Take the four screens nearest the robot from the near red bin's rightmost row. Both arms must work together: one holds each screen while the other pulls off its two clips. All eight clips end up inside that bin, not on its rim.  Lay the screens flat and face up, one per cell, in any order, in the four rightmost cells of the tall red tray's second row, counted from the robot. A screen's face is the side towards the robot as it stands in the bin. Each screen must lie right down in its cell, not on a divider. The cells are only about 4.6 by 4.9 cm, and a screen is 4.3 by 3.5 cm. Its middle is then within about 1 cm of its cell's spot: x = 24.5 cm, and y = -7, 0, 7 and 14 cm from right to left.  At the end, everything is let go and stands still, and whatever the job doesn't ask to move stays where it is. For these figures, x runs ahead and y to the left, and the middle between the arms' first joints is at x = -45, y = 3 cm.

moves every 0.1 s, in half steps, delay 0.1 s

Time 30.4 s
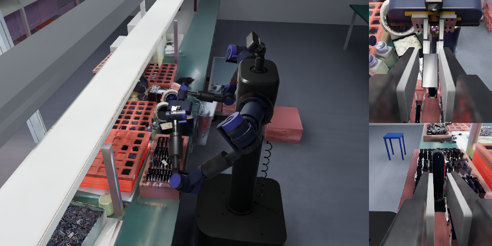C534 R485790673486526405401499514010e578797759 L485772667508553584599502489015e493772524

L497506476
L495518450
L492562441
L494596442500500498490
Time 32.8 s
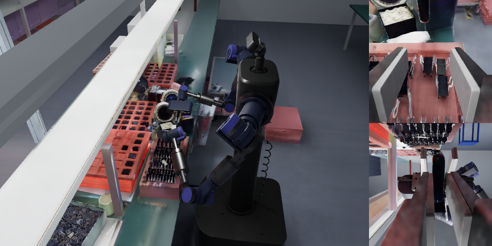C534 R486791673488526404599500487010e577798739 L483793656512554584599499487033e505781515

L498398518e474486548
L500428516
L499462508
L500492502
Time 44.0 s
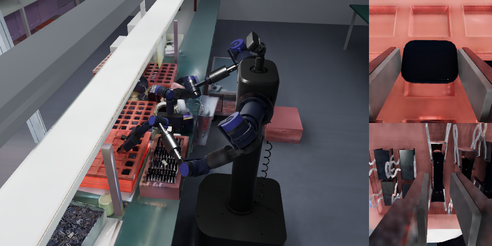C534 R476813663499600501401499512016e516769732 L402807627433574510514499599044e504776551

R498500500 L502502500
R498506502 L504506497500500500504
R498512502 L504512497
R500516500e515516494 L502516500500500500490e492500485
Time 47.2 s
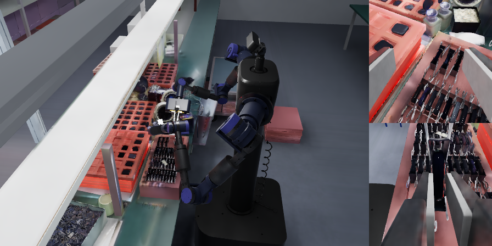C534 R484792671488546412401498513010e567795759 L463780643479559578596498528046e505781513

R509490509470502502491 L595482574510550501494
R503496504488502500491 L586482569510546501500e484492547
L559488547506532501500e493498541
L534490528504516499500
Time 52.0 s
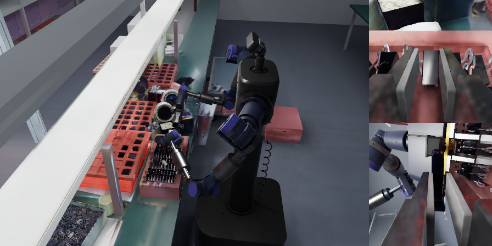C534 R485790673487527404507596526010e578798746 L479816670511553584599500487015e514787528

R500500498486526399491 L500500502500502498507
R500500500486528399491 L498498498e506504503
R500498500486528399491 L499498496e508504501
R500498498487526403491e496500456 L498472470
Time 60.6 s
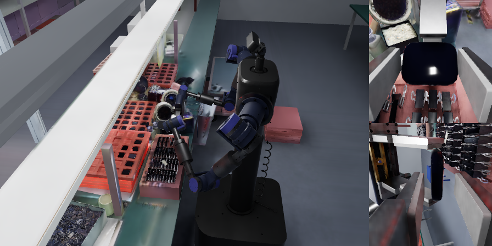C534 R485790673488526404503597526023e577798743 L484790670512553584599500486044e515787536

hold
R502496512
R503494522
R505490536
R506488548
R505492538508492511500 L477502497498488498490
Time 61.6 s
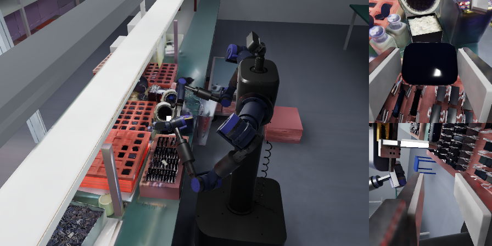C534 R488787687497538407474589537023e569795756 L469792668488557581599497517044e519788540

R504496542531462550500 L387512487491436495490
R504498542531462552500 L387512487491436493504e497486551
R504498544531462552500 L387512487491436493500e475474554
R504498544531462550500 L385510487489438495490
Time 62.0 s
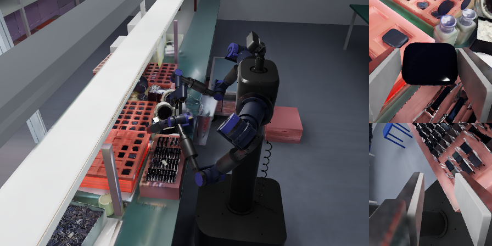C534 R489787696504559419431560541023e558789768 L443796665455564562577493563044e520785552

R502496542531462550500 L388508489489436495490
R504496542531462550500 L388506489489436495504e444434576
R504498544531464550500e485476538 L388506489489438493500e423412573
R501498536526470543500e494482531 L399506487489446495490
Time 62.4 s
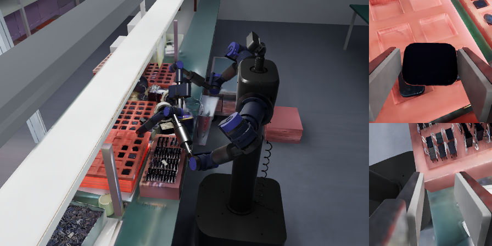C534 R490787705498577436405518525023e553784778 L419800662436571528537496593044e512773568

R502498528521476534500 L416506491492454497490
R500498518513486518500 L449516499496472499504
R499500508505496507500 L476522501498490500500e473466508
R500500502501498504492 L492526499500496500490e474484489
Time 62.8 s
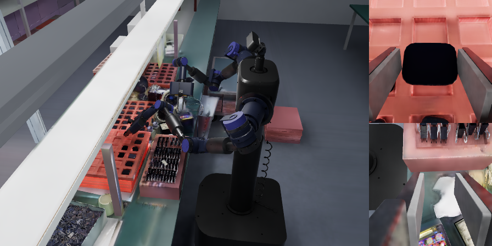C534 R490786709492582444401500514023e552781782 L408804663433573511515499599044e505760578

R500500500500500500492 L496518497
L498508498498500500504
hold
L502500502500500500490e487494492
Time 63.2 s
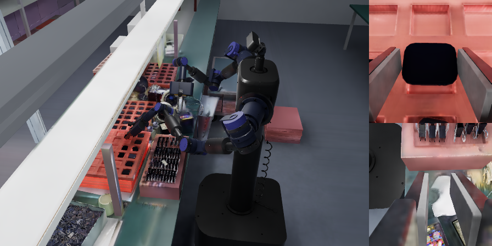C534 R490786709492582444401500514016e552781782 L407807661433573510514499599044e503759578

Le487496490
L498500498500500502504
hold
L502500500500500500490
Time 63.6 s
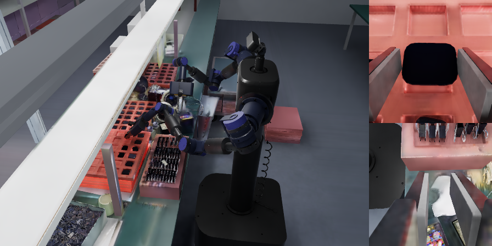C534 R490786709492582444401500514016e552781782 L407806662433573510514499599044e502758577

hold
L500502500500500500504
hold
L500500500500500500490
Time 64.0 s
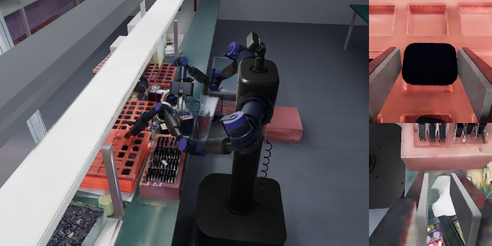C534 R490786709492582444401500514016e552781782 L407806662433573510514499599044e501758577

hold
L498500498500500500504
L496500497
L495506495500500500490
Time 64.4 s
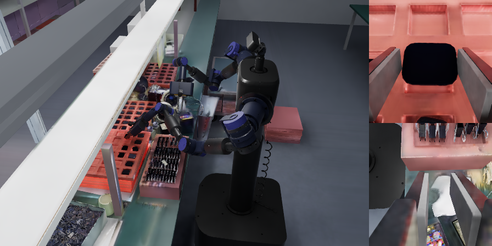C534 R490786709492582444401500514016e552781782 L407807661433573510514499599044e501758576

L495512495e482492486
L496516497500500500504e482490486
L496516497
L500516500500500500490
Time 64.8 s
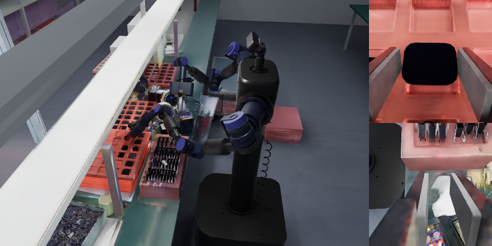C534 R490786709492582444401500514016e552781782 L406809661433573510514499599044e499758575

L500518500
L500512500500500500504
L500506500e485490492
L500504500500500500490e483488492
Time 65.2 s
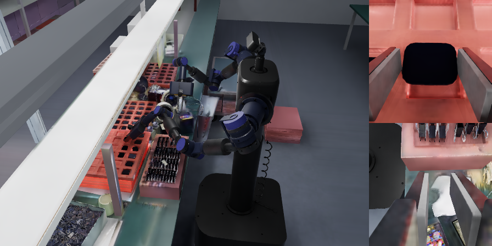C534 R490786709492582444401500514016e552781782 L406812660433573510514499599044e499758574

hold
L498500500500500500504
hold
L500498500500500500490
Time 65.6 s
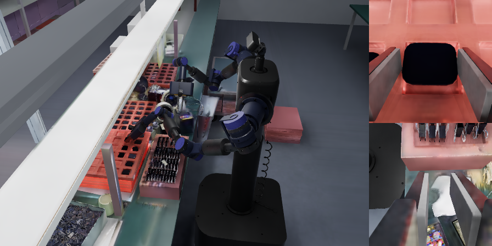C534 R490786709492582444401500514016e552781782 L406813661433573510514499599044e497757574

hold
L498502500500500500504
hold
L500500502500500500490
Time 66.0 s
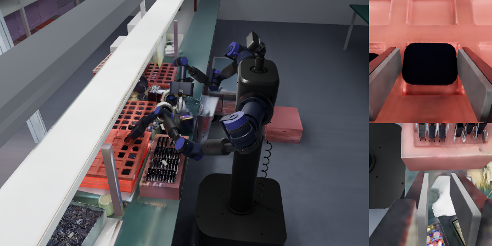C534 R490786709492582444401500514016e552781782 L406813661433573510514499599044e497756574

hold
L500500502500500500504
Le489490495
L500500500500500500490e489490495
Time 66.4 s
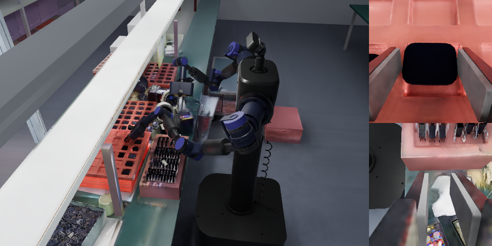C534 R490786709492582444401500514016e552781782 L406813661433573510514499599044e497756574

hold
L500500500500500500504
L500502502
L500502500500500500490
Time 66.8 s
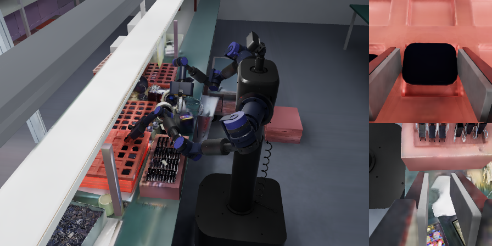C534 R490786709492582444401500514016e552781782 L406813661433573510513499599044e496755574

hold
L500500500500500500504
hold
L500500500500500500490
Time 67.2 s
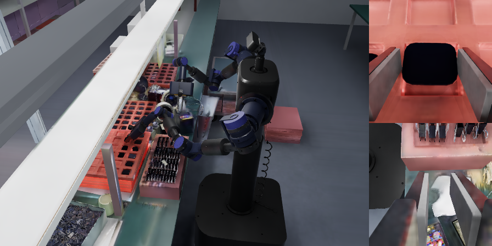C534 R490786709492582444401500514016e552781782 L406813661433573510514499599044e496755574

L500500500500500500514
L500500500500500500510
hold
hold
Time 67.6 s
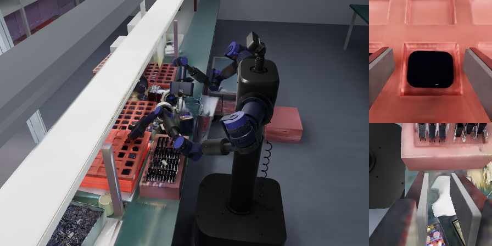C534 R490786709492582444401500514016e552781782 L406813661433573510514499599054e496755574

hold
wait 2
L502498500
L510476499
L516458498
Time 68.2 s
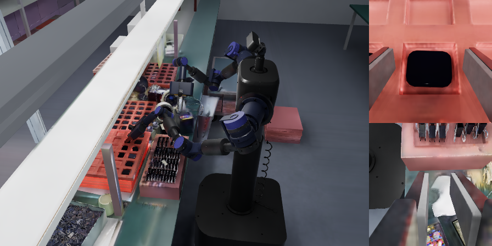C534 R490786709492582444401500514016e552781782 L407811661433573510514499599054e495756571

L530448486500512502500e468508444
L543444474502522502500e462522410
L558454448503540504500
L576460435505556505500
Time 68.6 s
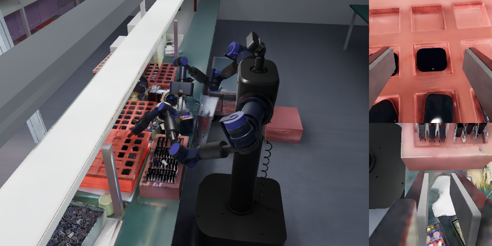C534 R490786709492582444401500514016e552781782 L417798657434571525533498594054e490759553

L582464420505560505500
L586460420507562505500
R497504490504500499500 L588458420507564505500
R491510479508500499500 L590458419505564505500e516490330
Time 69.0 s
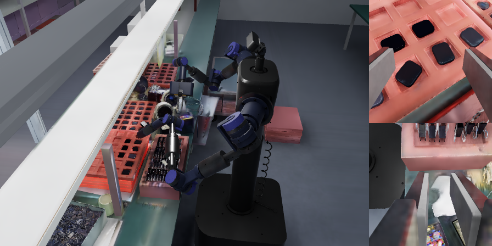C534 R490787708492583445401500515016e549781780 L437789641451566557574497567054e488765516

R475524449520498497500 L588458420507562505500e521476344
R463536422532498496500 L588458422507562505500
R455538403536498497500 L570466434504550503500
R452542396540498497500 L552474449504536501500
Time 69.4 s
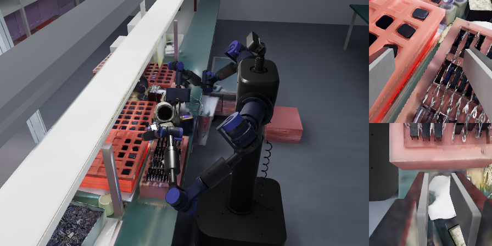C534 R483794693495593464401500514016e535778766 L455781624479563575596499527054e491759487

R451544392542498496500 L529484472502520502500e511488464
R451542392542498496500 L509494489500506500500e509508495
R459538409534498495500 L504498497
R468534424528500496500
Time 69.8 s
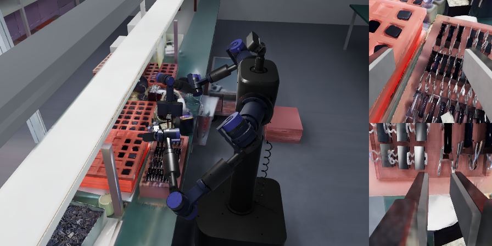C534 R474803674499599490401500514016e519771744 L458778621485561578598500518054e492755479

R480534456516500500500
R493534479506498501500e511510464
R499528494e517516479
R503520496 Le507516507
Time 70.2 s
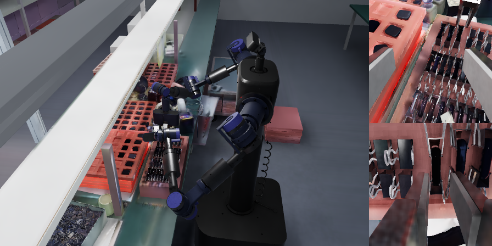C534 R470811666499600502401499514016e515768731 L458778620486561578598500518054e492755479

R500510500 Le507516507
hold
hold
hold
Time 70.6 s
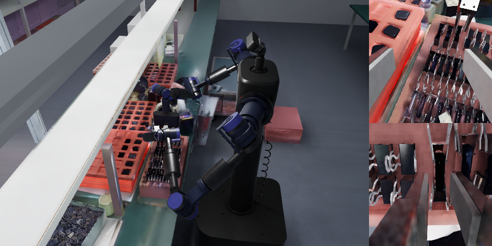C534 R470812666499600501401499513016e516769730 L459778621486561578598500518054e493757479

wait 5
R500500502
R498500502500498500500
R496506503
R496512503500498500500
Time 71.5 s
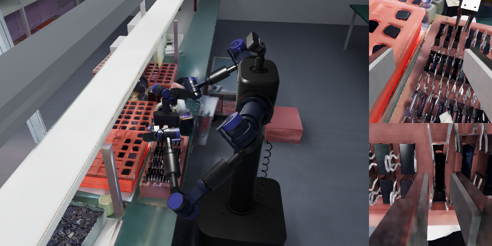C534 R470813666499600501401499513016e517770730 L459778621486561578598500518054e493757480

R498516502
R500518502e515514492 Le507514507
R500518502e517514490 Le509516509
R502518500
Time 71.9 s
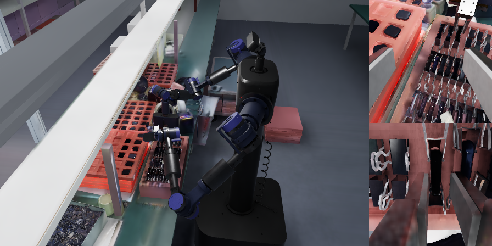C534 R470816667499600501401499512016e518771730 L459778621486561578598500518054e494758480

R500512500
R500508500
hold
hold
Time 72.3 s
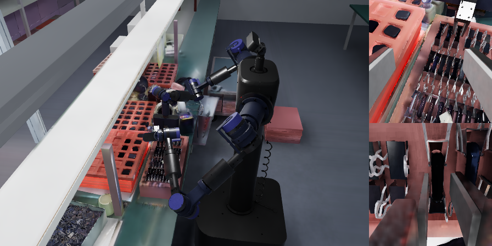C534 R470818666499600501401499512016e519772729 L459778621486561578598500518054e494759480

R500500500500500500484
R500500500500498500484
R500500500500498500491
R500500500500500500491
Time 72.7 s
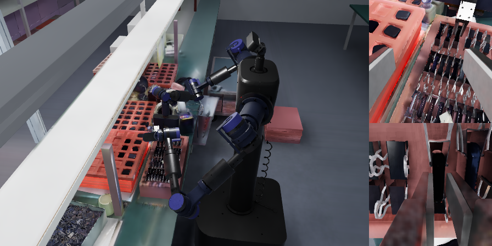C534 R470818666499600501401499512010e519772729 L459778621486561578598500518054e494759481

R500500500500500500491
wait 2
R500484500
R500470500
R500448502 Le507514507
R500428500496500501491 Le507516509
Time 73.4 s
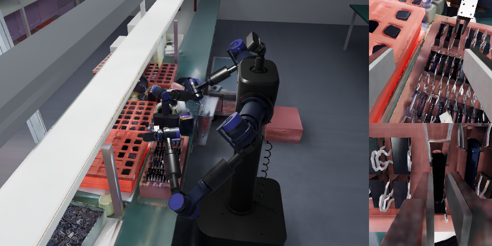C534 R470815667500600502401500512010e519772730 L459778621486561578598500518054e494759481

R506438501480500503491e512510511
R513456506466502505491e535536534
R526470513446502505491 L505500509500502500500
R530476514430500507491 L513500518502504500500
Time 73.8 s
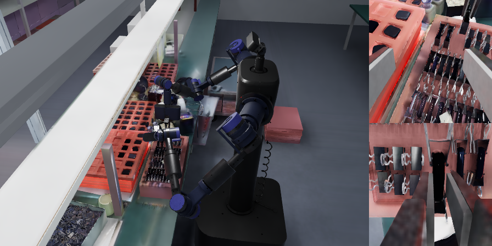C534 R472802667497598481401499512010e523775734 L459778621486561578598500518054e495761482

R533478520426502508491 L533498548504512499500
R535478520424504508491 L548496574506518501500e495536567
R537478519424504508491 L561492595508522501479e498542587
R537478521424502506491 L571492607508524499479
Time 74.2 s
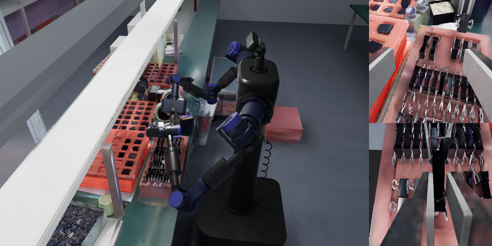C534 R479796669490571431401499512010e550790750 L467777633494558581600500508046e493765492

R533480518432502505491 L573494605508524499494
R526484517442504504491 L568492602508522499500
R517488508464502501491 L551494578506516499500e504520576
R509496505484500498491 L535494554504512499500e510520557
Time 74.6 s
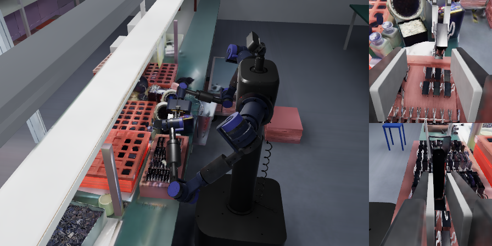C534 R486792673487530406401501514010e575797751 L482776656509554584599500490034e491769510

R502498502494500501491 L520496528502506500500
L507498509
hold
hold
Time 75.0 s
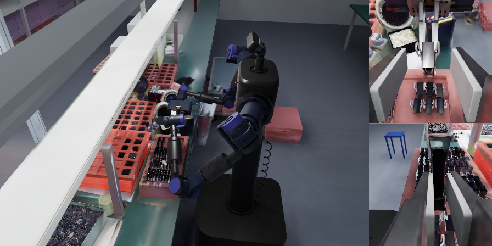C534 R486791673487527405401500513010e577798750 L485776660511553584599500487034e492771516

hold
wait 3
L499504506
L502506512
L503516526
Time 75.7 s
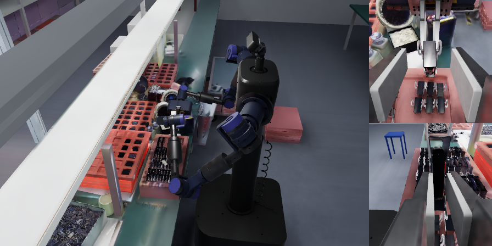C534 R486791673487527405401500513010e577798750 L484776661511553584599500487034e492771517

L503524540500500502500
L504518532
L502510518
L501504508502500500466e509510509
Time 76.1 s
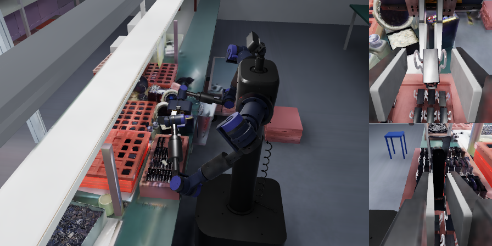C534 R486791673487527405401500513010e577798750 L485780667511553584599501487034e493772521

L500500502502500500466e509508505
L500500500500500500486
L500500500500500500486
L500500500500500500486
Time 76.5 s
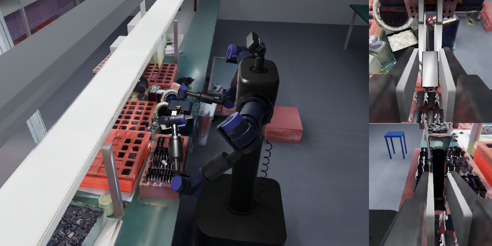C534 R486791673487527405401500514010e577798750 L485780667511553584599501487016e494773522

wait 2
L500498500
L500496500
L498484500500498502490
L498472500
L498470500
L498468502500498502490
L498472502e502502514
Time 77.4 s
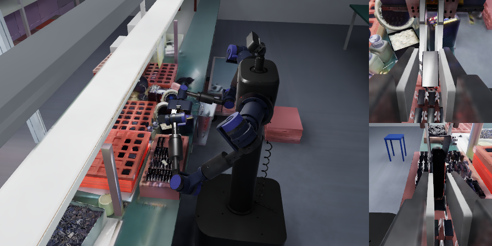C534 R485788672486525404401499514010e577798750 L485778667509554583599501489015e493772523

R500506502 L498478502e504504512
L500490500
L498492500
L475506479
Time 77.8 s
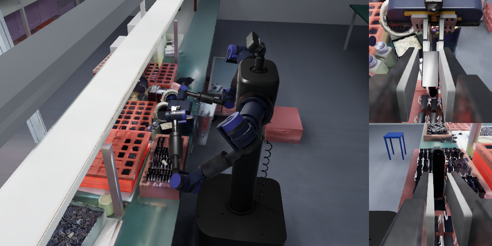C534 R485790673486527405401500514010e578798750 L484772667508553584599502489015e493772524

L450520456
L438560448
L436596448500500498490
R500500500498504488491 L464618475497502494490
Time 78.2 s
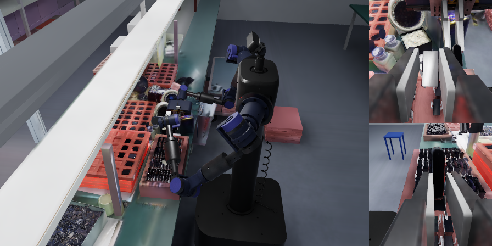C534 R485790673486527405401500514010e578798750 L474780660509552585599503488015e494773518

R500500500497506478491 L492628501499502494490e547542508
R500498500493514448491 L505608520e546540526
R500500500489522419491 L508584531
R500500498487526407491 L507556539
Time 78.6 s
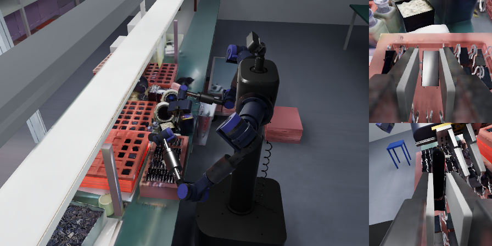C534 R486791673487527405408532522010e578798748 L471806659511553584599501487015e502779517

R500498498486528399491 L510542543
R500500500484528399491 L508536541
R500500500484528399491 L505532540
R500498500486526399491 L504520528
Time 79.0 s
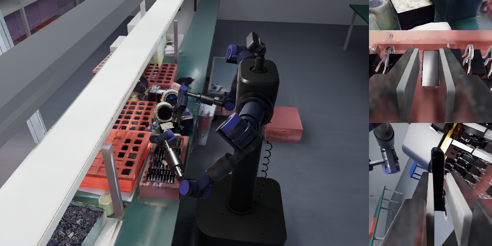C534 R486791673487527404477593529010e578798742 L472816669511553584599500487015e504781524

R498498500486526399491 L504508516
R498498500486528399491 L501504506500500498514
R500500498486528399491 L500500502500500498507
R500500498486528399491e494496452 L500498498
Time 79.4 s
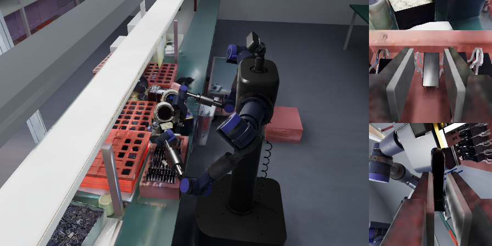C534 R486791673488526404558580515010e577798735 L472817671511553584599500487025e504781527

R500498500486528399491e491496451 L500496498
R500498498487526403491 L496474472
R498498498488526409491 L493450446
R498498500491518437491 L497424434498500502510
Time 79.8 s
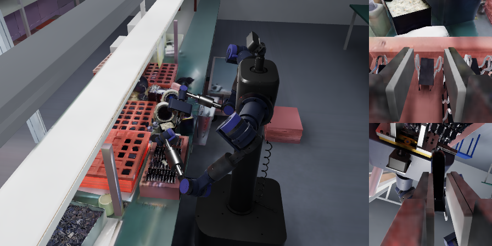C534 R486791673488526404597525495010e575797728 L473812668512552585599499486023e504781525

R500498500493510463491 L505402431498500502510e497494450
R500500500496506482491 L525392464e498498482
L548386500
L548398512
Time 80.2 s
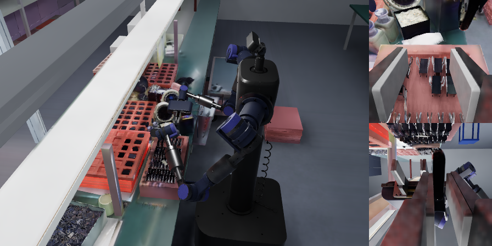C534 R485791673488525404599500487010e575797724 L476792657511553584599499487033e502779516

L542412513
L525450509
L509482505e504504514
L502494500e507506509
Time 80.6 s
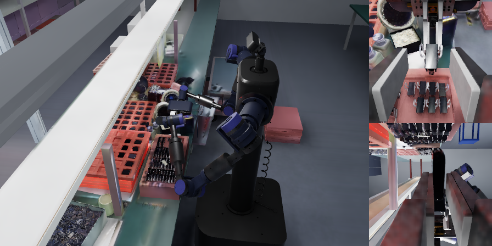C534 R485791673487525404599500487010e575797724 L484776660511553584599501487033e498777521

hold
hold
hold
L501504506
L502506512
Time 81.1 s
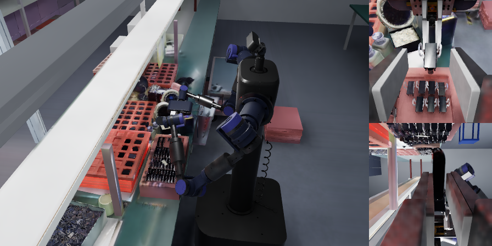C534 R485791673487525404599500487010e575797724 L484776660511553584599501487033e499778522

L505512524
L507522535
L506516527
L504508516
